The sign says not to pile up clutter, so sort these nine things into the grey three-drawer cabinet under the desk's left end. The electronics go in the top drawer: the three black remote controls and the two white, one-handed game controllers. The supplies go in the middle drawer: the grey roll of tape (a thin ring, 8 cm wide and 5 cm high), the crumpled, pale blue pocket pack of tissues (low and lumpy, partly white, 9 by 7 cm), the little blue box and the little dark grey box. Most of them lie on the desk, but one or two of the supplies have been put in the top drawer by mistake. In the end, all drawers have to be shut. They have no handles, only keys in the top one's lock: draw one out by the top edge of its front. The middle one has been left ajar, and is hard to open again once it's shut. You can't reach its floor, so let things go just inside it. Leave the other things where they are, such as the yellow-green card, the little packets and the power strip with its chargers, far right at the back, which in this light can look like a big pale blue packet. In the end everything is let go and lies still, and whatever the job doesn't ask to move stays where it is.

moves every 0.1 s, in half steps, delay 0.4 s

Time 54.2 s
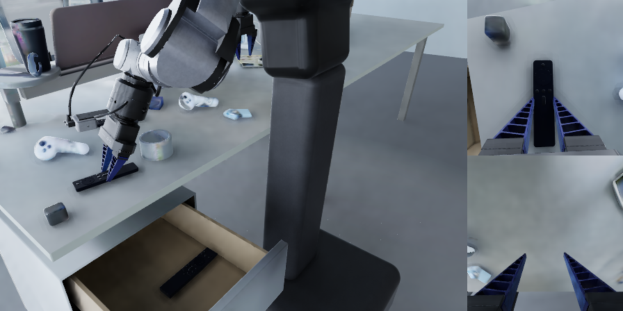C530 R513597599500600500560500580071e571511597 L426621428459586470440500580036e484536395

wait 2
L503454498
L505408493
L515406473
L531428452
L546462439
L543484441
L539496449
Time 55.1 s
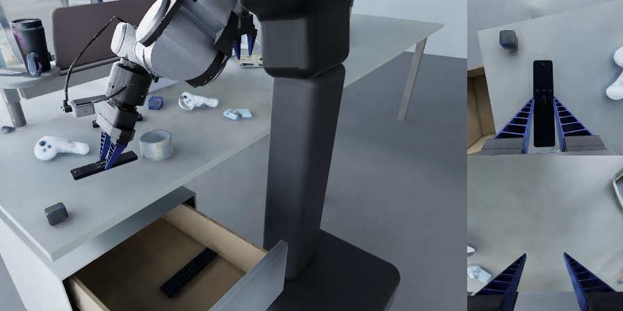C530 R513597599500600500560500580071e571511597 L427610427460587470440500580036e485531392

L541500452
L549504452e570466483
L548506454e565472489
L550508460
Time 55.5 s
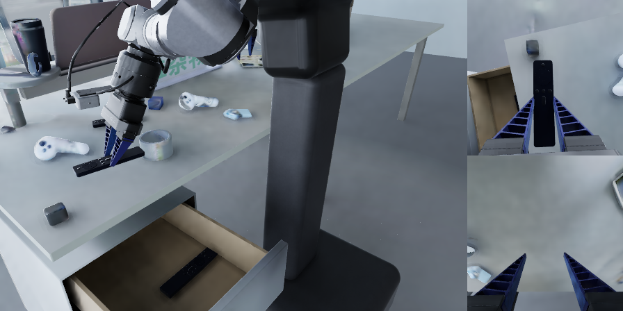C530 R513597599500600500560500580071e571511597 L436603415460587470441500580036e496519383

L556512464500496500490
L558514467
L559516474499494498490
L564518478500492500490
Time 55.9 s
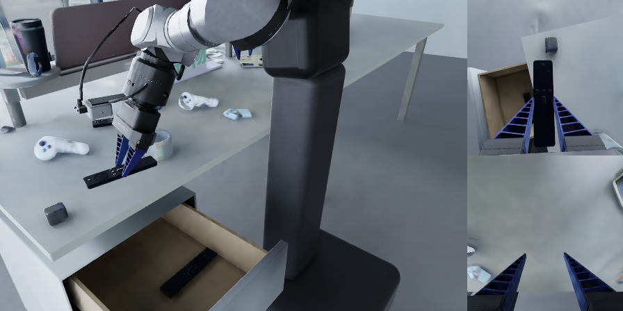C530 R513597599500600500560500580071e571511597 L444604407459586470441499580036e506513380

L560520483502492499490
L560524483500490497490
L562530482499490498490e561508523
L557530485499492498490e557508524
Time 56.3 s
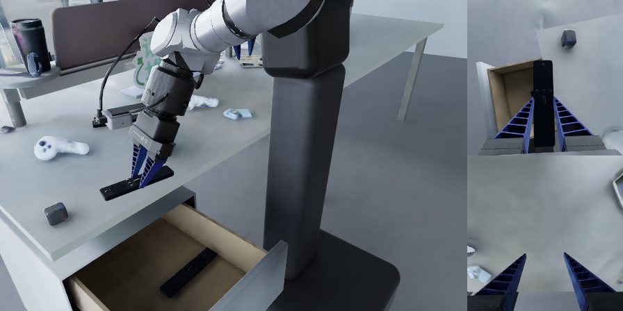C530 R513597599500600500560500580071e571511597 L457607400460586469437499578036e519509381

L550540489500492500490
L545552493500492500490
L542552492500492497490
L527556499502492499490
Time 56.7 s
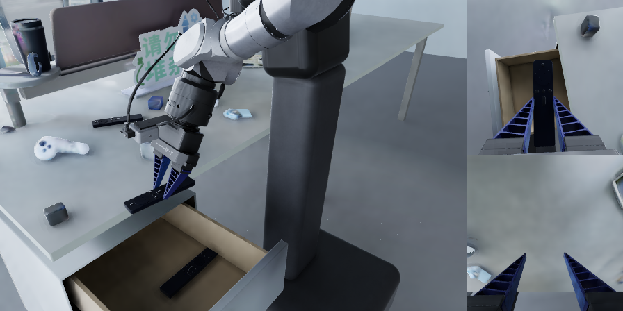C530 R513597599500600500560500580071e571511597 L468613397463586466433500574036e529510384

L520566500500490500490
L518560504500492500490
L515560503500492500490
L517568502500492500490
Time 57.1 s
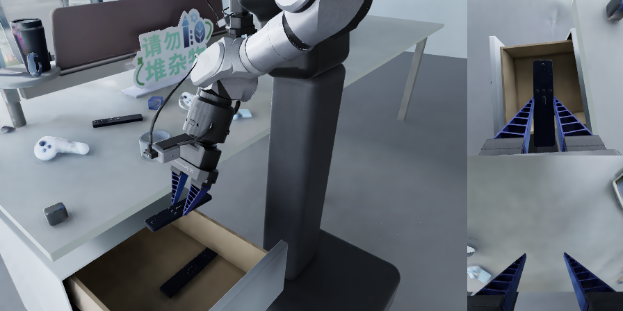C530 R513597599500600500560500580071e571511597 L475621396464586464429500571036e535514388

L515562503502492499490
L515562503
L515568503e496544531
L515562503
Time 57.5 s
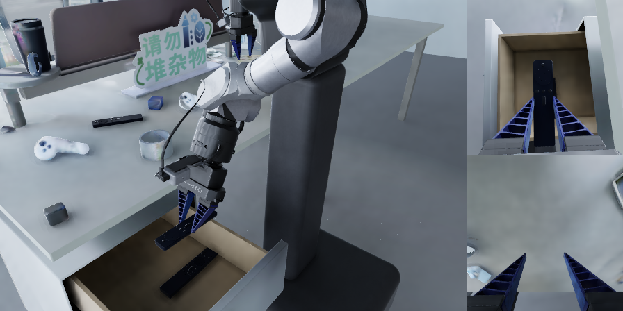C530 R513597599500600500560500580071e571511597 L479636396466586462425500566036e536525394

L516562500
L514566502
L515560503
L511562501e469538519
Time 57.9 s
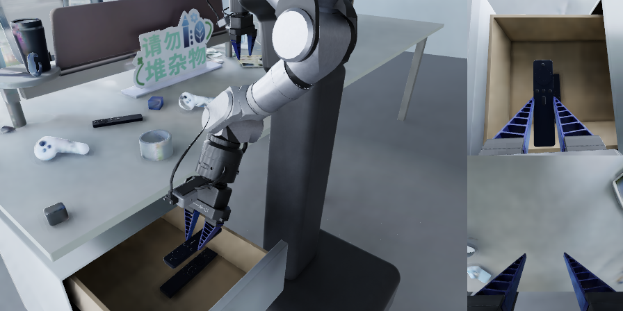C530 R513597599500600500560500580071e571511597 L482648397468587462423500564036e536533399

L508564501e462540520
L506560501
L506534501
L504528502
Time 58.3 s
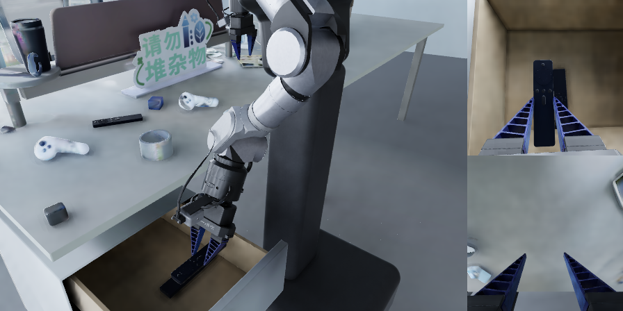C530 R513597599500600500560500580071e571511597 L484659397468587462423499564036e534540404

L500530497e471520508
L500530500e466520509
L499524498
L500520500
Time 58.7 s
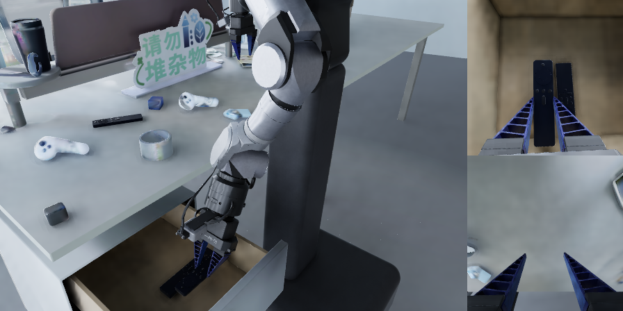C530 R513597599500600500560500580071e571511597 L485669397468587462423500564036e528546408

L500516500
L500512500
L500512500e478508502
L500512500e476508501
